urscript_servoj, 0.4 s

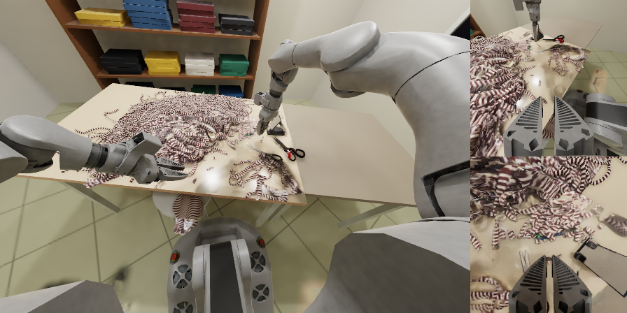R joints 49 -16 -141 -39 92 -58 40, 632 -272 55, 6 3 -100, 52 -85 0, 13. L joints 72 66 -20 -146 -42 60 -43, 359 123 125, 26 -59 -77, -91 -40 0, 29. Base. Head -10 51. Camera 47 13 592, 61 -16 -77, -15 -98 9
servoj([0.8573, -0.2837, -2.4540, -0.6860, 1.6047, -1.0144, 0.6979]) # right
rq_move(227) # right
servoj([1.2628, 1.1569, -0.3494, -2.5539, -0.7265, 1.0440, -0.7445]) # left
rq_move(192) # left
set_base([0.000, 0.000, 0.0000])
set_head([-0.1800, 0.8967])

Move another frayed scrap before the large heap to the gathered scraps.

servoj([0.8289, -0.2547, -2.5061, -0.6355, 1.6401, -0.9887, 0.7147]) # right
rq_move(233) # right
rq_move(191) # left
set_base([0.000, 0.000, 0.0004])
set_head([-0.1800, 0.8938])
